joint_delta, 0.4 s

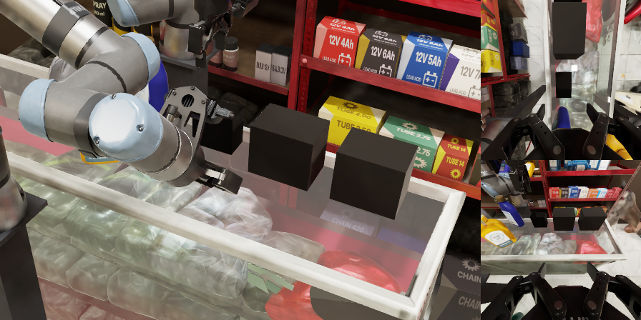R joints -88 -89 -117 -61 132 -88, 451 -326 229, 0 67 -74, 100 0 0, 88. L joints -125 -81 -116 -73 90 -35, 259 48 213, -1 0 -100, 0 -100 0, 88. Camera 838 -1043 894, -33 72 -61, 90 44 3

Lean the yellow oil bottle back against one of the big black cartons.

R499501500498500499500 L462485519497500420500
